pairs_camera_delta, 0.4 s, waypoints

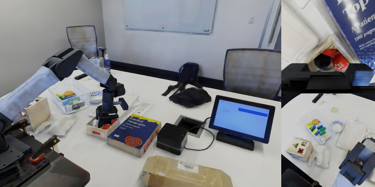R -224 160 953, -13 89 44, 39 46 -80, 39. Camera 615, 0 -90 -44

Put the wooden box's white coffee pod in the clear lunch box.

position x=+2 y=-77 z=-23 rotation rx=+2.5 ry=-0.6 rz=+0.5 grip=-11
